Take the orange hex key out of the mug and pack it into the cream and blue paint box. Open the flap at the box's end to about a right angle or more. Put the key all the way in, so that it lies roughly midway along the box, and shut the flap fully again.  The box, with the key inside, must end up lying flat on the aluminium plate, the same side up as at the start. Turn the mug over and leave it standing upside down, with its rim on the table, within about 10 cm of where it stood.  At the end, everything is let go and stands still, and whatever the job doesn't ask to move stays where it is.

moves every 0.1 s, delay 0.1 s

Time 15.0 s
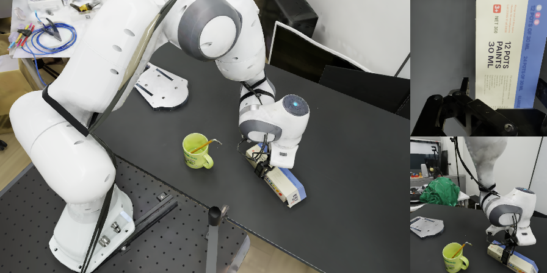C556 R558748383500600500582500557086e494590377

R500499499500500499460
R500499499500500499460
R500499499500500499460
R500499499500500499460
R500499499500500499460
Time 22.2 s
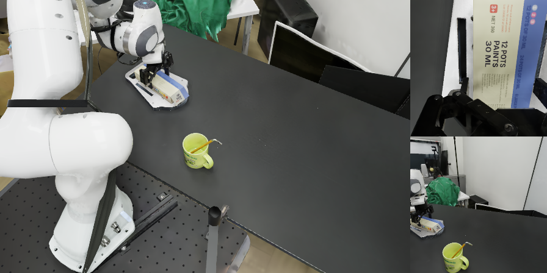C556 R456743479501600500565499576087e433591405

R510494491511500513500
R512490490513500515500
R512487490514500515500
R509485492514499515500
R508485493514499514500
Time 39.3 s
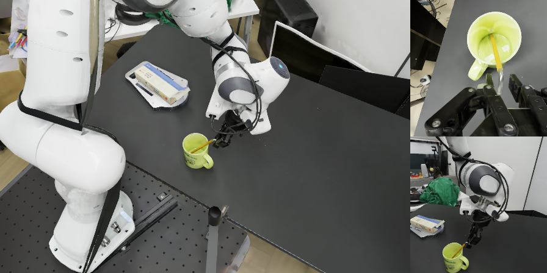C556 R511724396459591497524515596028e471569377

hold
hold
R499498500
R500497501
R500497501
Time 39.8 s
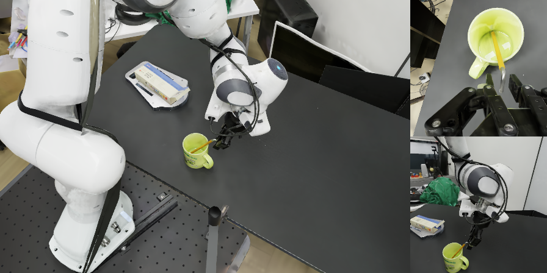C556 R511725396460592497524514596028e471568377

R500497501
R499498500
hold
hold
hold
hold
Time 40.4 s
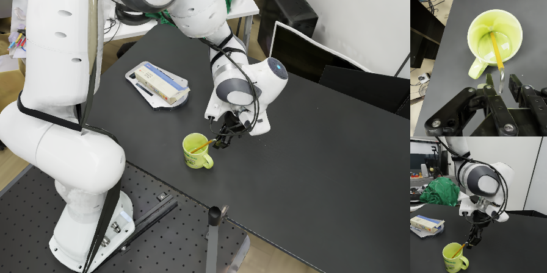C556 R511724396460592497525514596028e471568377

hold
R500500500500500500472
R500500500500500500472
R500500500500500500475
R500500500500500500485
R500500500500500500494
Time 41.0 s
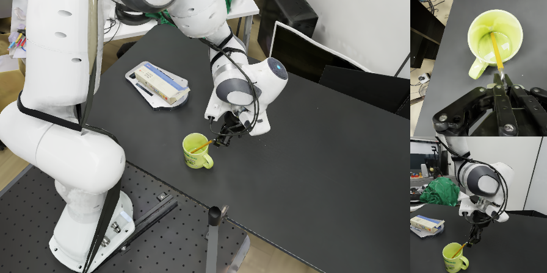C556 R511724396460592497525514596006e470567376

R500500500500500500494
R500500500500500500494
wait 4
R505490500
R510481499
R514467499
R516455497
R512438496
R508426497497500502494
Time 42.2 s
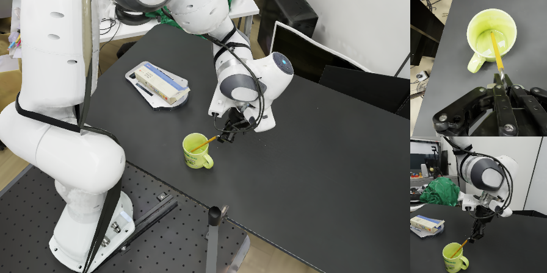C556 R515716396461592499524511596006e468563371

R501431507501504506494
R495440517504509510494
R491476528509514516494
R489508537512519521494
R490535543515521525494
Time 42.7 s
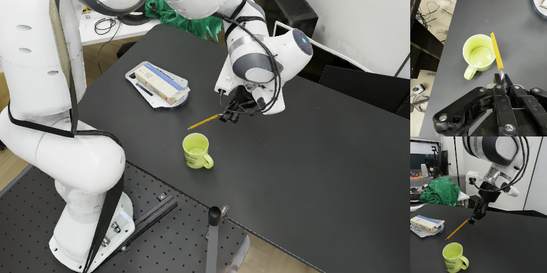C556 R513697404451586515535503594006e467559363

R492552545516521527494
R495561547517520528494
R496564550518520528494
R496565547517518526494
R496565544516516524494
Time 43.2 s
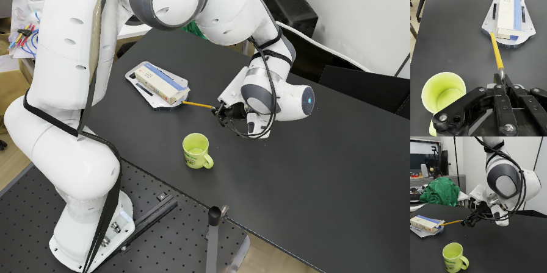C556 R508711419438563547559498581006e481572371

R497564534513510519494
R497563526511506515494
R499557518507502511494
R499550513505500509494
R500538509504499507494
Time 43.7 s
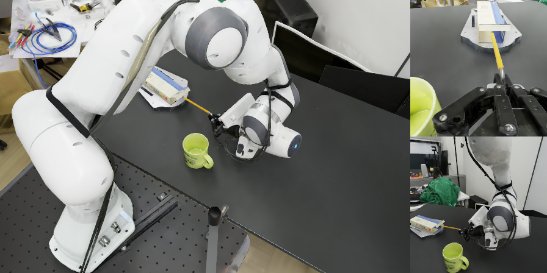C556 R506734429435543563569499572006e497596376

R500529507503499505494
R500518505502499504494
R500510504502499504494
R500505503501499504494
R499504502501499503494
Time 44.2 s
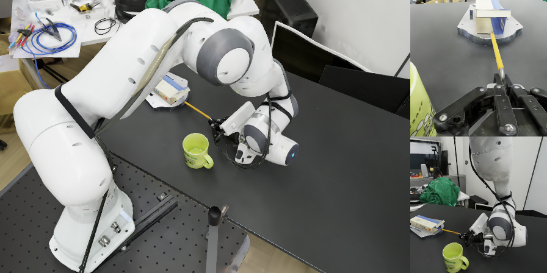C556 R506740430434540564569498572006e501605377

R498504500500499503494
R497504500500499504494
R497505499500499503494
R499504499
R500503498
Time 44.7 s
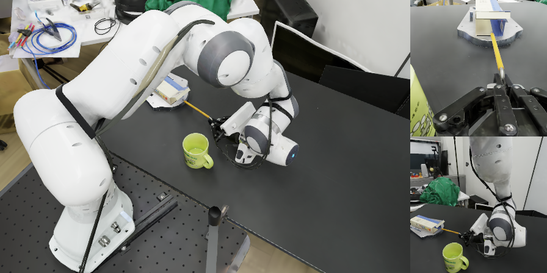C556 R506741431433538564569498573006e501606377

hold
hold
R501498499
R500498499
R499499499
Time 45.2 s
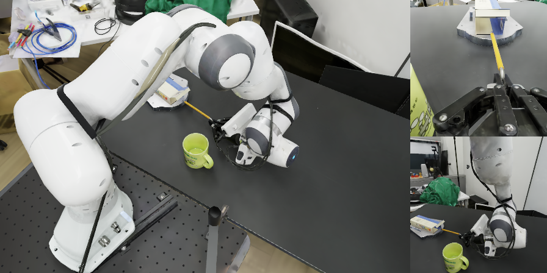C556 R506742431433538564569499572006e501608377

R498499499
R498499499
R498499499
R498499499
R498499499
R498499499
R498499499
R498499499
R499499500
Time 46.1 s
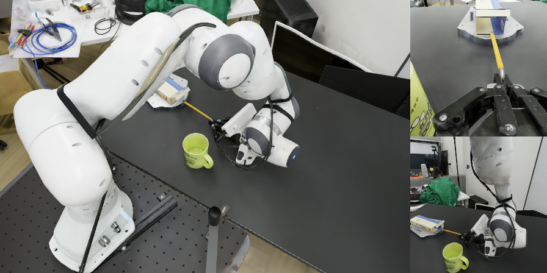C556 R506741431433538564569500573006e501608377

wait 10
R493501506
R487502513
R480503519500501500494
R477505525
R475505530501503500494
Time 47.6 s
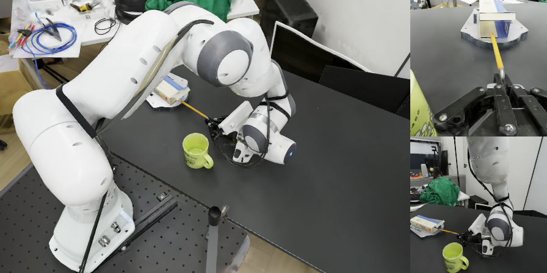C556 R502741432431537562567500574006e500607379

R474505533501503500494
R474504534501504500494
R474504535501504499494
R474503535501504499494
R474502535501504499494
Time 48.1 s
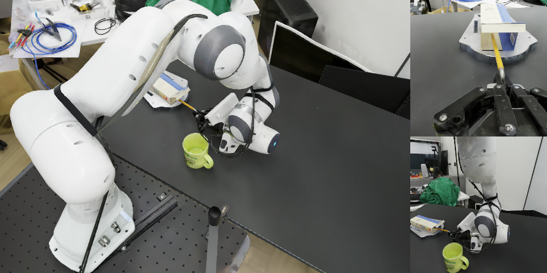C556 R490742443430536562567501575006e496607383

R475502533501504499494
R476502532501504499494
R481502528501504499494
R485502525501504499494
R488502522501504499494
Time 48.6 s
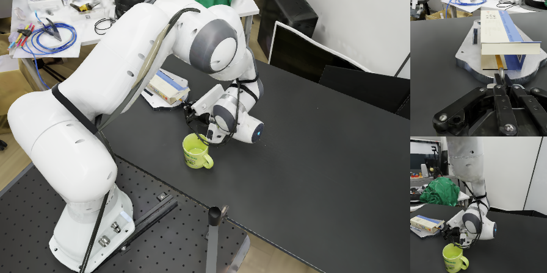C556 R479742453430535562566501575006e492607387

R490502521501504499494
R490502520501504499494
R490502521501504499494
R491502519501504499494
R493501518501504499494
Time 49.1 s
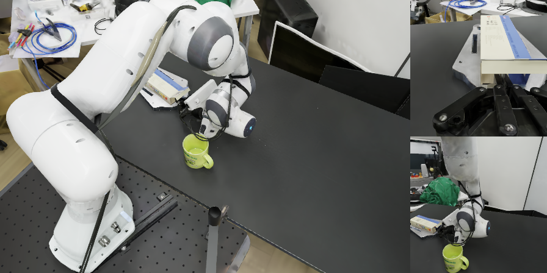C556 R474742458430534562566501575006e491607389

R495501516500504499494
R496501515500504498494
R496501515500504498494
R496501515500504499494
R496502515500504499494
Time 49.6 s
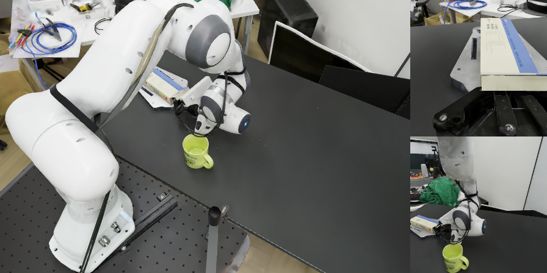C556 R470742462430534562566501575006e489606391

R496503515500504499494
R497504515500504499494
R497505515500504499494
R499505513500504499494
R501505511500504499494
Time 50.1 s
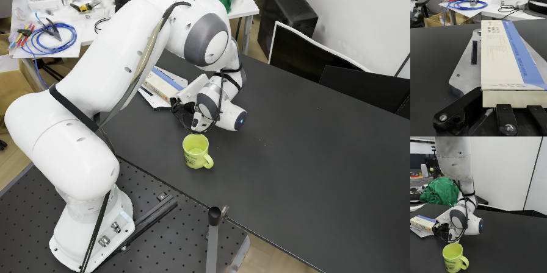C556 R467742464430534562566501575006e488606392

R503504510500504499494
R504504509501504499494
R504504507501504500494
R503503505
R502503503
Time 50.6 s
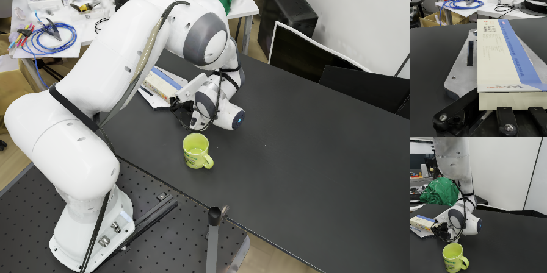C556 R467742466432535564568501573006e487606392

R501503501
R501503501
R501502501
R502501501
R502500501
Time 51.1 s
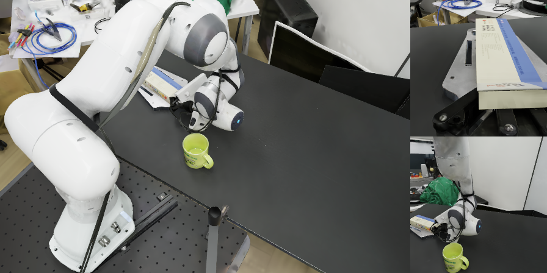C556 R467743466432535565569500572006e487607392

hold
hold
hold
hold
hold
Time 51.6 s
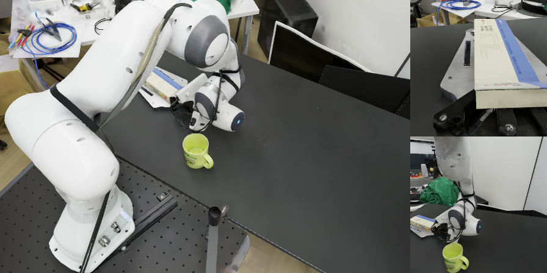C556 R468743467432534565569500572006e488608392

hold
R500500499495499504494
R500500499490499509494
R499500498488499511494
R499500497488498511494
R498500497491498508494
R498500496493498506494
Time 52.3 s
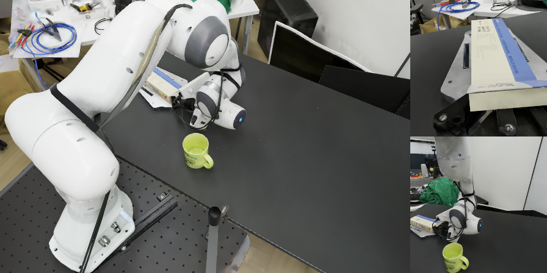C556 R468742467431534564570511571006e488608392

R497501495495497504518
R497501495496497503518
R497501495497497503517
R496499495497497503508
R497499496498497502500
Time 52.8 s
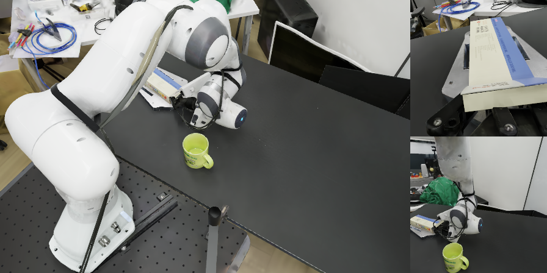C556 R468743467430534562570515570024e488609392

R497499496498498501500
R497499497
R497499498
R497499499
R497499499
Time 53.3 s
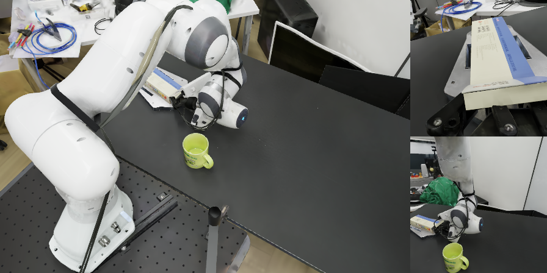C556 R468743467429534561569517571024e488609392

R498500499
R505499494503499497500
R513498488507499493500
R520497482510499490500
R526496478512499489500
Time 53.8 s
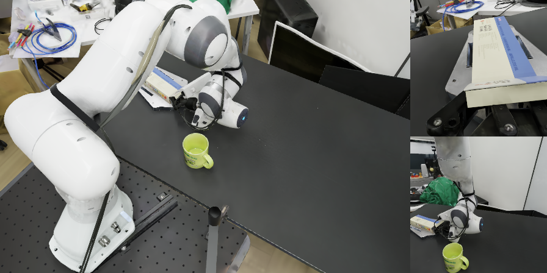C556 R469743465428534561567512573024e488608392

R532494472509500490500
R535491467506501491500
R535489467503501493500
R530485470502501495500
R522484478502501496500
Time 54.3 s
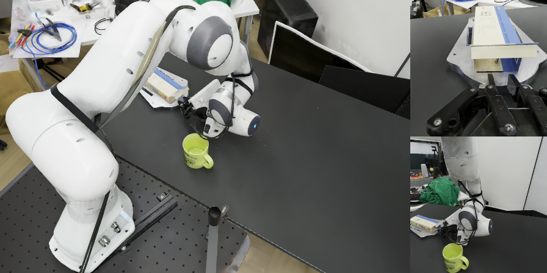C556 R481744455431539561567503574024e491607389

R515484484502501497500
R506486490503501498500
R501488494503501499500
R499489496503501499500
R500490497503500499500
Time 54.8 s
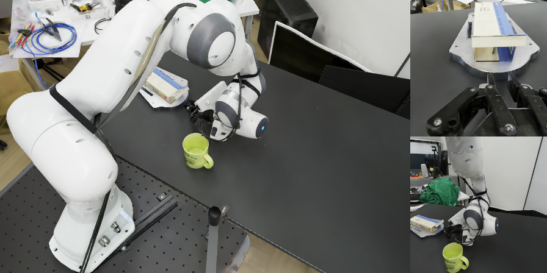C556 R485742452432541561568503574024e492604387

R500490497503500499500
R500490498504501499500
R501491498503501499500
R501493499503501500500
R501495500
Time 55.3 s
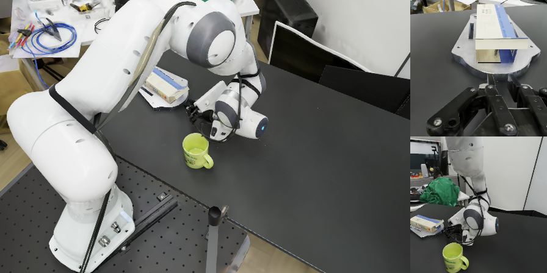C556 R485740451432540561567500574024e492603386

R500498501
hold
R499502501
R499502501
R500502501
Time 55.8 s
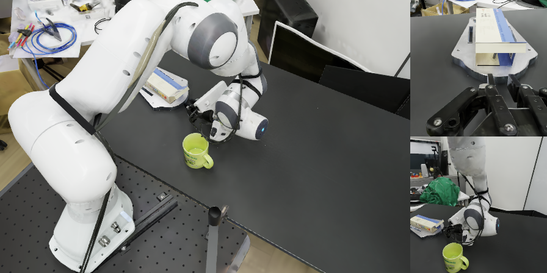C556 R485739451432539563568500574024e493602385

R500503501
R501503501
R501503501
R501503501
R501503501
R501503501
R501503501
R501503501
R501503501
R500502500
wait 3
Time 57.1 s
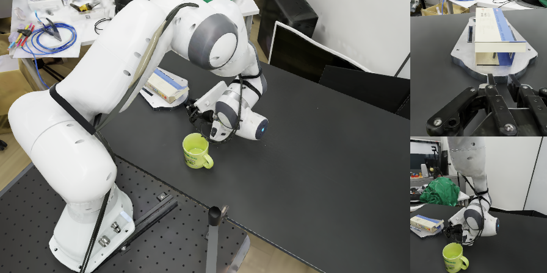C556 R485740451432539562568499574024e492602385

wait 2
R499494501496500497500
R498487501493500493500
R497473503487500486500
R495458504481501480500
R487448507476501475500
R480443509473502471500
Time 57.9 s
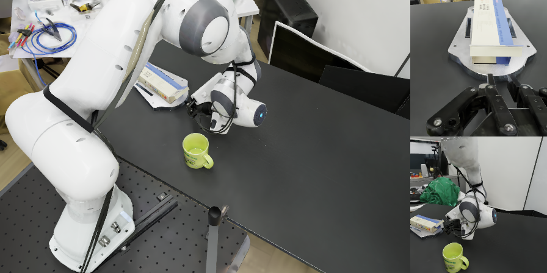C556 R485736455439557555567500575024e482592388

R472454510473502471500
R468468508474501472500
R476489499478501476500
R488508491481502480500
R503523482483502483500
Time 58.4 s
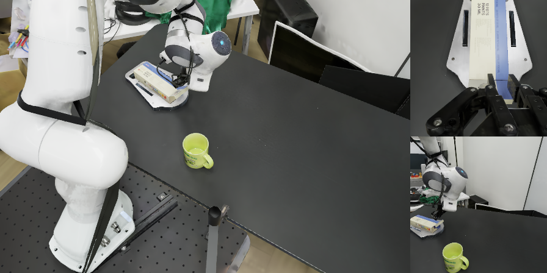C556 R475725463461585536566499575024e460574390

R514531478485502485500
R519532479486502485500
R518531482486502484500
R513527488487502485500
R509524494489501487500
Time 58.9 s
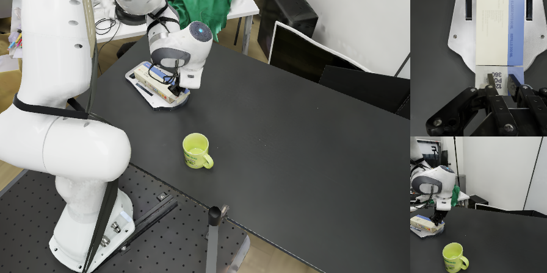C556 R477734458477596519567501575024e451577395

R504521499493501490500
R502519502496501493500
R501517503498501496500
R500516504498501497500
R500514505
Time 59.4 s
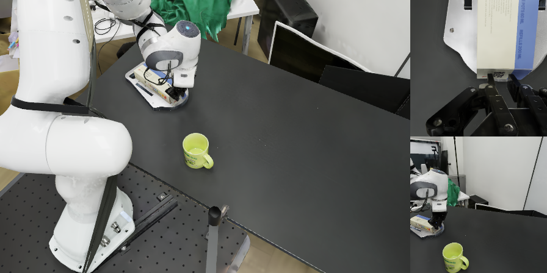C556 R476740458486598512567501575024e445583400

R498513506
R497513506
R496512505
R498510503
R500507501
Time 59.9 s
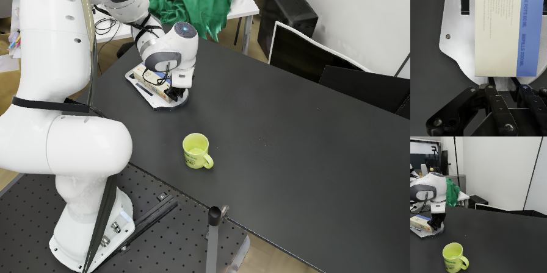C556 R474744461486598511567501575024e443586402

R501504500
R502503499
R502502499
R501502499
R501502498
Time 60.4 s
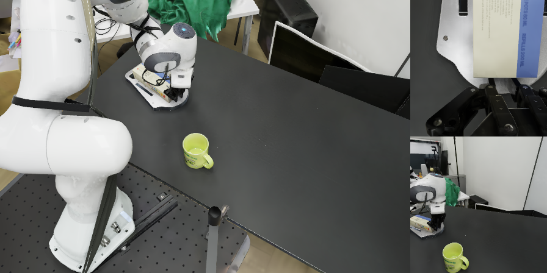C556 R474745461488599511567500574024e443587403

R501501498
R501500498
hold
hold
hold
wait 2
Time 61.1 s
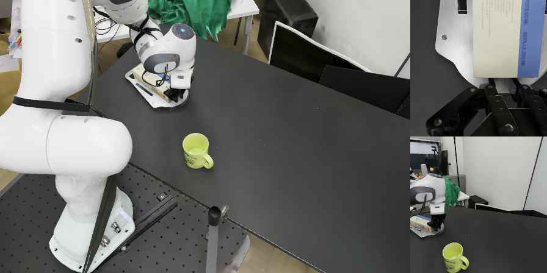C556 R475745461488599511567500574024e443588403

hold
hold
R499499500
R499499500
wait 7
R504495496502500502500
R508491492503500503500
R511487488504500504500
R514485487505500504500
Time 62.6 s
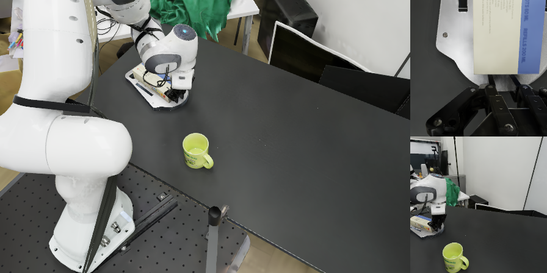C556 R476745460487598511567500574024e445587402

R510486489505501504500
R506488491504500504500
R500492495503500503500
R496495498502500503500
R493497500
